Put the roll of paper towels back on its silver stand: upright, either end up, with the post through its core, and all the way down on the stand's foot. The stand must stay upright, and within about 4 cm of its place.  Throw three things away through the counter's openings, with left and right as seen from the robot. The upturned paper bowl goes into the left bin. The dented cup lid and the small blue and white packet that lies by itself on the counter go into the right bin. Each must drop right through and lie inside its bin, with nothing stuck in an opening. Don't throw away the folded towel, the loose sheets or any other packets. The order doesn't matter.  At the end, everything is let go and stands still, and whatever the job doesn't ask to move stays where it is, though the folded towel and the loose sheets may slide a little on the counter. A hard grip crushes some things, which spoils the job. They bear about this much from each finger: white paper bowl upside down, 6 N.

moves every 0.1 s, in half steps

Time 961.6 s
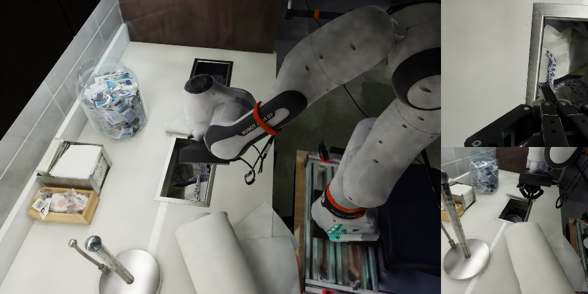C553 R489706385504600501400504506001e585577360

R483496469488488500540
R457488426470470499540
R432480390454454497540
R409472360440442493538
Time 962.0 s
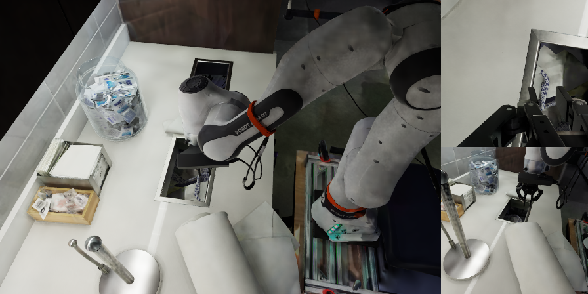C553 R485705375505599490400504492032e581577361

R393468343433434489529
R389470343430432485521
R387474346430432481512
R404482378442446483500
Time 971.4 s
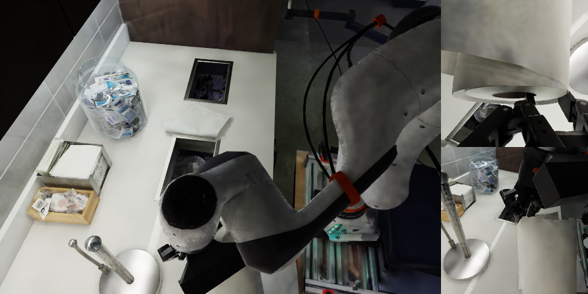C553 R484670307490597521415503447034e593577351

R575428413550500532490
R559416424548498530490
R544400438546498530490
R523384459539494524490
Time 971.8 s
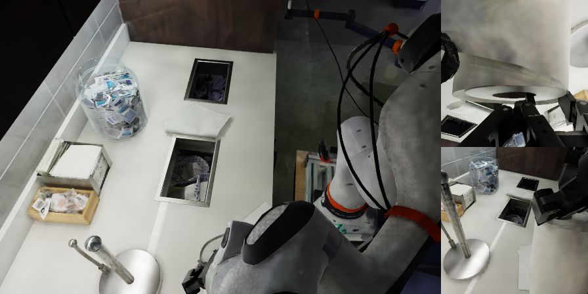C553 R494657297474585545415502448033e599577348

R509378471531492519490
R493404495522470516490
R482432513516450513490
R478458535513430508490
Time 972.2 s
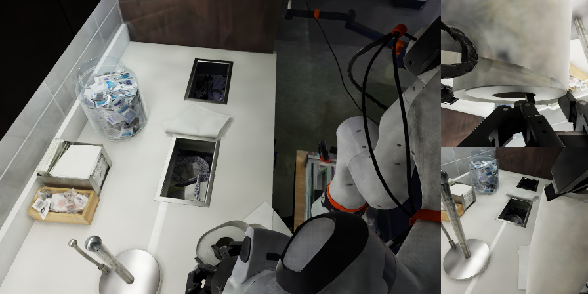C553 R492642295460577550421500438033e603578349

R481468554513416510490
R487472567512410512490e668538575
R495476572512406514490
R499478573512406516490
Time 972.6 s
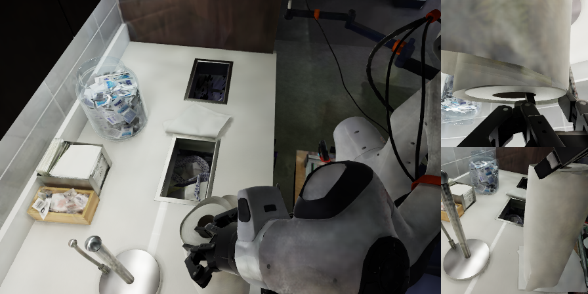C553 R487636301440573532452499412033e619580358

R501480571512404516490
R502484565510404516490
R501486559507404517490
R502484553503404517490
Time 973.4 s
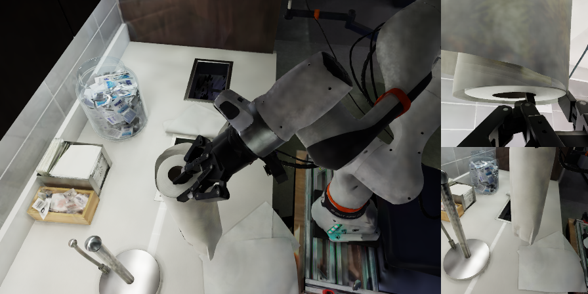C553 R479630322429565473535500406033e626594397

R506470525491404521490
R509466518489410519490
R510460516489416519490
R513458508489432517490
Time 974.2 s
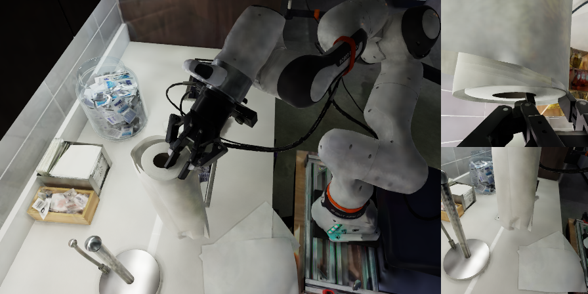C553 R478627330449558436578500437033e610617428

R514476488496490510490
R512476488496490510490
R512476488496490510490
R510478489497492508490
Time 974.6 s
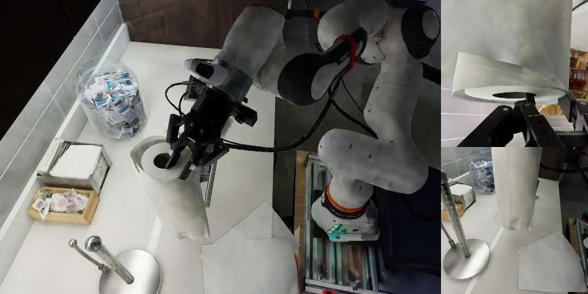C553 R478626329450557435580501440033e610617428

R507482491497494506490
R505488495
R502494498
hold
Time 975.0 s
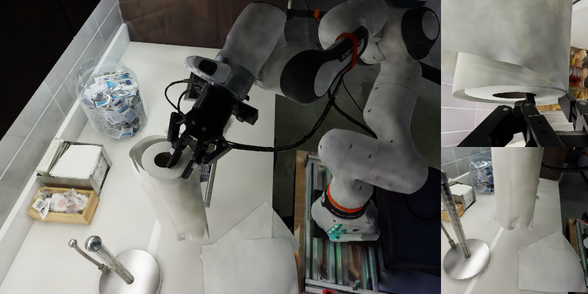C553 R479624328450555433581502442033e611618429

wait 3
R494490497502506500490
R493478495502512502490
R484444487502528502490
R475416482502544502490
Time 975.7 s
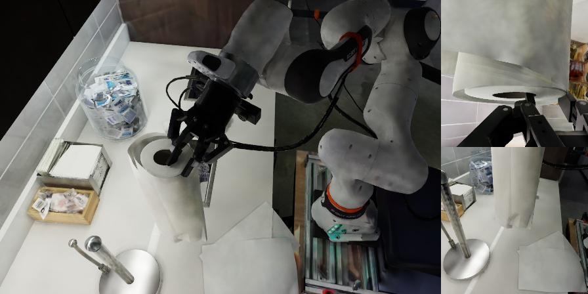C553 R480618326446552433579503439033e612615427

R461386478506562503490
R447370475508576503490
R435362474510584502490
R425360472510588502490
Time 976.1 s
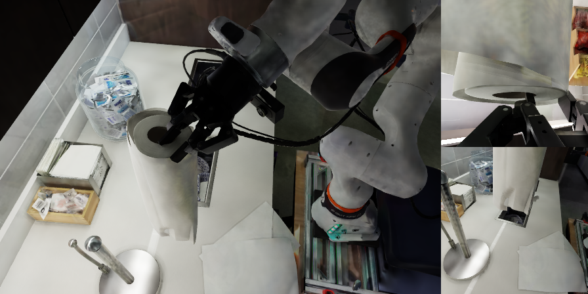C553 R479596321428550452557504418033e620601411

R418366471510586502490
R412368470508582503490
R406390467508570501490
R401404462506562501490e433424336
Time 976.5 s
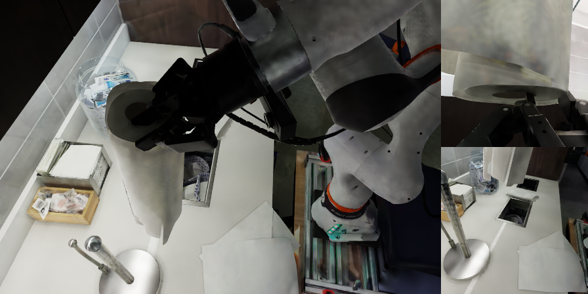C553 R472576313415549481526507404033e621585385

R392434453504546501490e413438361
R385456443502536500490
R379480434502526500490
R375494430502520500490
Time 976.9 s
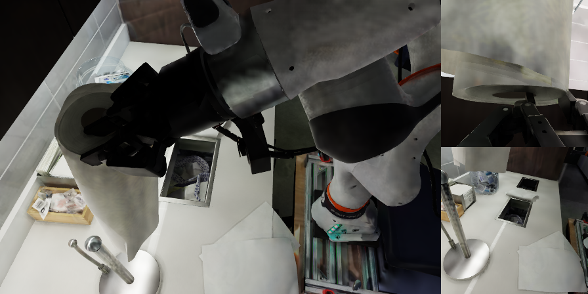C553 R461570302413549491514507401033e610579369

R381500435502516500490
R390500440502514500490
R409498461502512500490
R428496479502512500490
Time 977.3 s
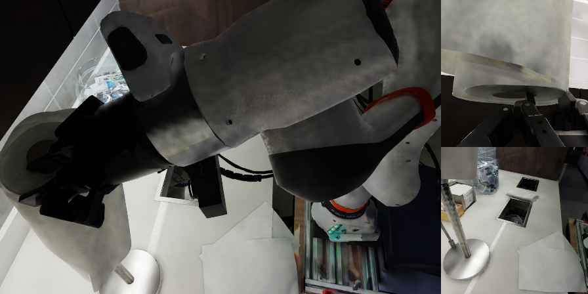C553 R449570290413549492513507401033e598576361

R448496498502512500490
R464496512502512502490
R473498518502512502490
R477502521502512502490
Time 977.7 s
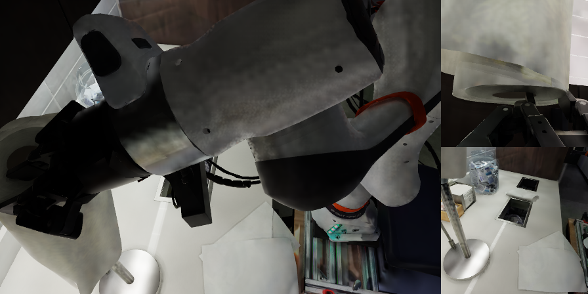C553 R446569288413549492513507401033e594576359

R478504521502512500490
R478506521504512501490
R479506517502510500490
R484504510502506500490
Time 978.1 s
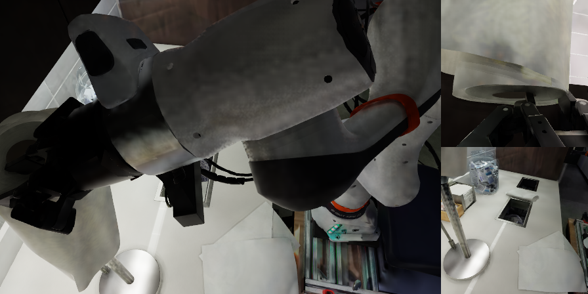C553 R444570290413549496509508401033e593576358

R491502503
hold
hold
R504498501
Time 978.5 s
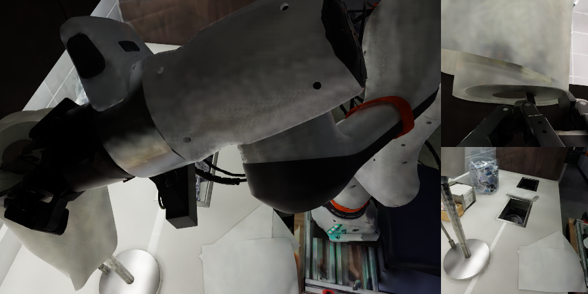C553 R443570290413549497508508401033e592576357

hold
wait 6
R502510502
R499520504
R499534506
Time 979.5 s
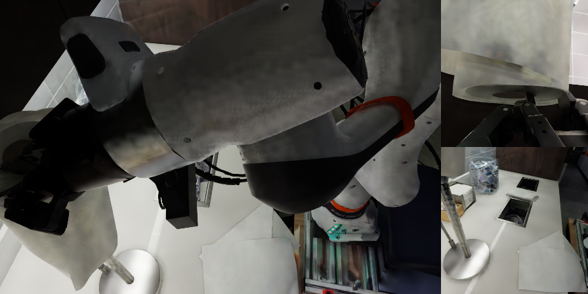C553 R443570290413549498508509401033e592576357

R497546508500500498490
R497552506
R497552504
R493548503498498500490
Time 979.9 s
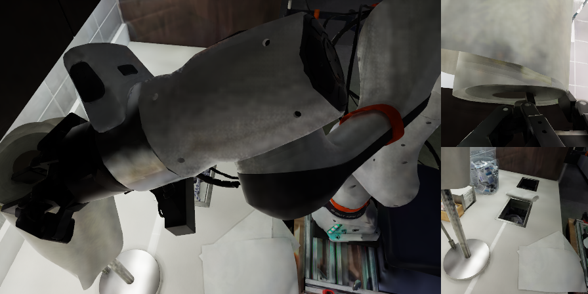C553 R442577291414551499507510401033e592576357

R493546503
R483538505497498495490
R473536506495498491490
R465534507496498489490
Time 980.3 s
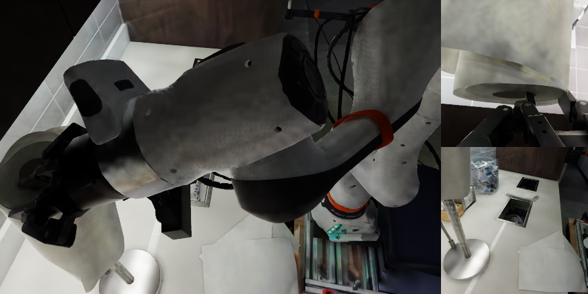C553 R440582292415553499506509401033e591576357

R461536504496496485490
R466536499498496488490
R471538493498494489490
R481560491499494494490
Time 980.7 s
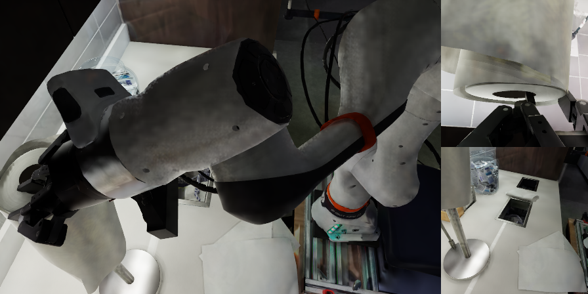C553 R436588293418557499506508400033e588577356

R487582490499494496490
R491608491498494498490
R495624493
R499632496
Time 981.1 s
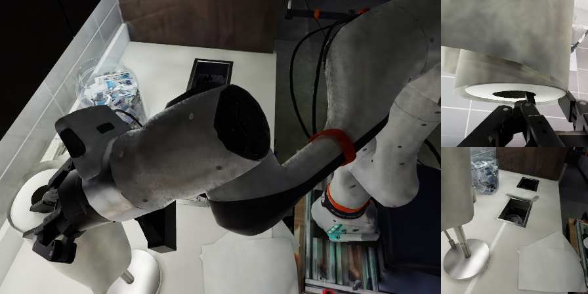C553 R435602292419559499508508401033e586577356

R502634498
R505632497
R507630497
R507624495
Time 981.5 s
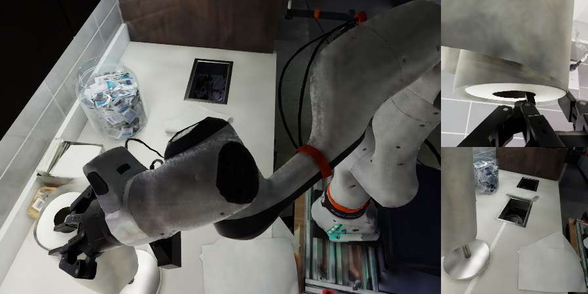C553 R434622292419559499508509401033e585577355

R507620495
R505600493
R506582491494498501490
R506560491494498501490
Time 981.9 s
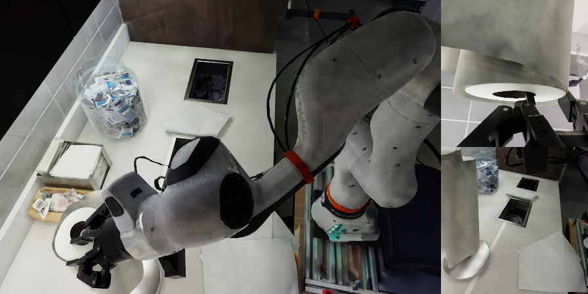C553 R434637293419559499507509401033e582577354

R506548491
R507538491
R507534491
R507524491
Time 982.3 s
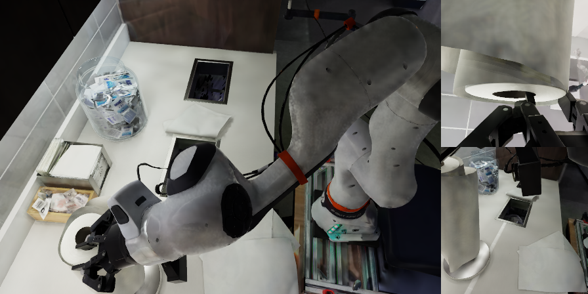C553 R435643292419558499507509401033e580578354

R506516491
R505510493
R505506493
R505506493
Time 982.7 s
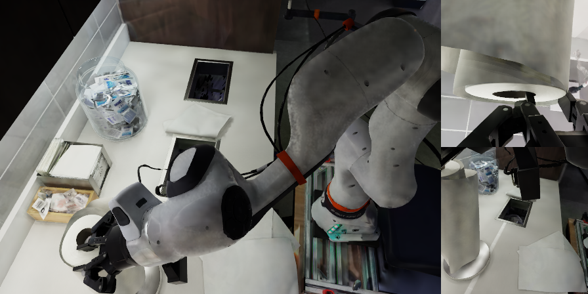C553 R435644292419558499507508401033e580578354

R505506493
R505506495
R505504497
R504502499
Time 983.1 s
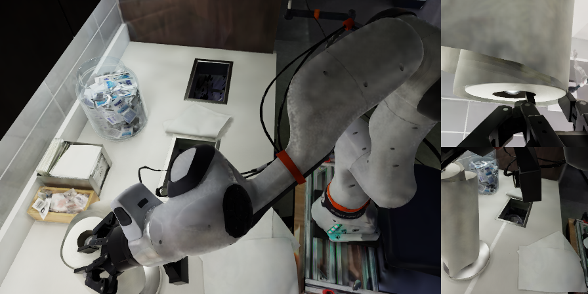C553 R435644291419558497508507401033e580578354

R502500498
hold
hold
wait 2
R502498498500500500514
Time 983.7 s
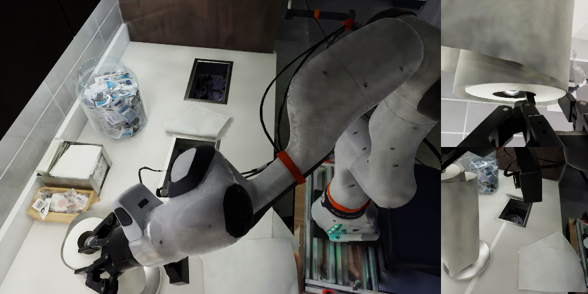C553 R435644291419558497509506401033e580578354

R501498496500500500509
R501498496500500500509
R501500496
hold
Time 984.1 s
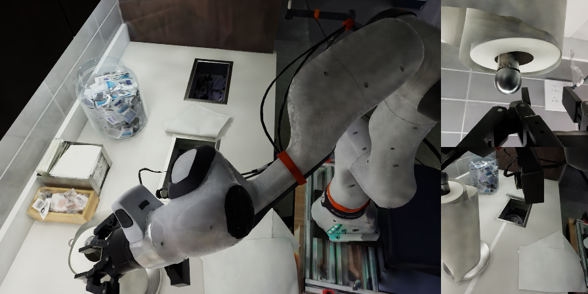C553 R436644290419558496509506401042e580578353

hold
R502494502
R506488503
R518470503
R528456502
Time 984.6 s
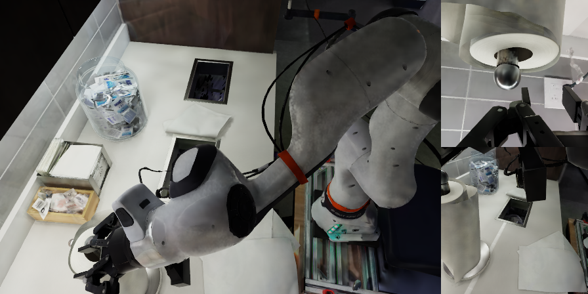C553 R436642290418557495509505401042e581577354

R548442506
R566434508505502497500
R583434511505502495500
R597436513505500495500
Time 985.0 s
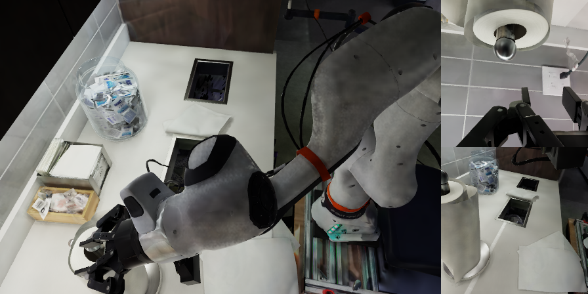C553 R442631289417556495508505400042e589577356

R587454516505500493500
R572472517505500493500
R548494516505500493540
R528508513505500493540
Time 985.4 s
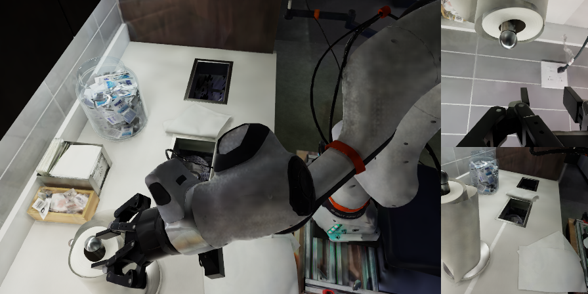C553 R451623290417556496508505400048e598576360

R517516511505500493540
R511516508503500492535
R511514506503500492526
R509512506503500492518
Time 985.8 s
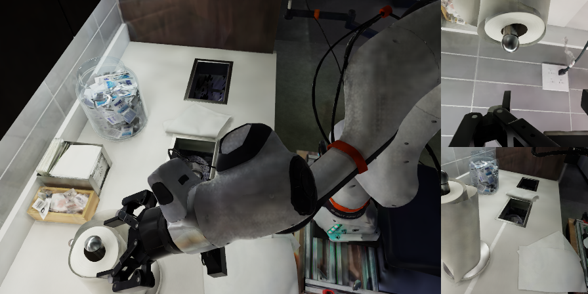C553 R451625291418557497508506400083e599576360

R510508504503498494509
R508504503
R506502503
R501500504
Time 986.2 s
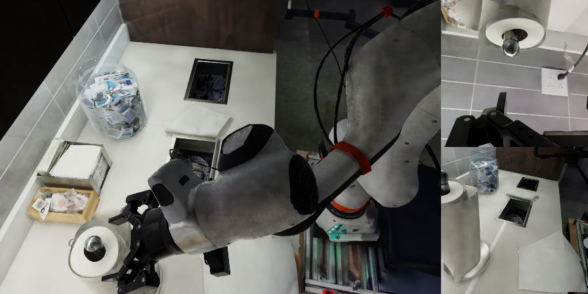C553 R453626291419558497509507401087e599576361

hold
hold
hold
hold
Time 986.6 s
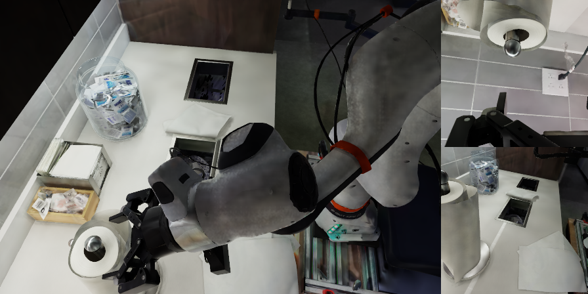C553 R453625291419559497509507401087e599576361

hold
hold
hold
hold
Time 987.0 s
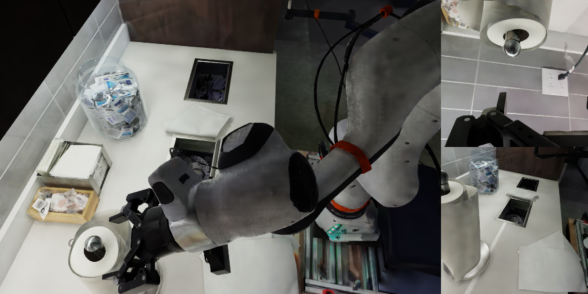C553 R453625291419559497509507401087e599576361

hold
hold
hold
hold
